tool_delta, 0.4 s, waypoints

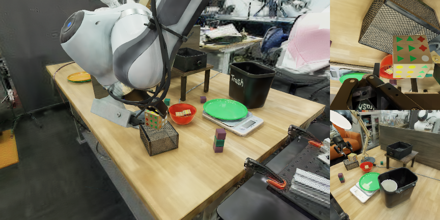R -41 312 539, 37 80 47, -80 2 60, 79. Camera 434, -1 49 87, 100 2 0

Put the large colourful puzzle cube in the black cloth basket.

R502508519498501500501
